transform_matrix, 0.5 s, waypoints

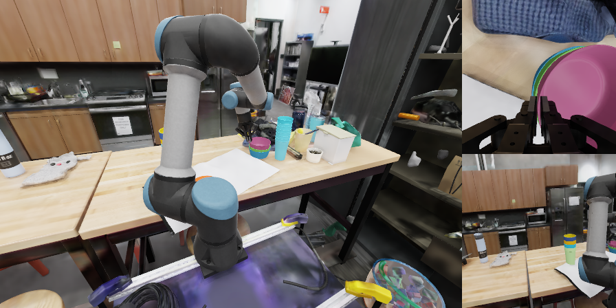R 468 -378 92, -16 -19 -97, -64 -72 25, 4. Camera -360 127 520, 79 -38 -48, -43 -90 0
matrix: 0.747 -0.644 -0.163 0.468 -0.664 -0.724 -0.187 -0.378 0.002 0.248 -0.969 0.092; gripper: 0.004

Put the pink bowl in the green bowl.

matrix: 0.747 -0.643 -0.169 0.466 -0.664 -0.724 -0.185 -0.377 -0.003 0.251 -0.968 0.089; gripper: 0.000
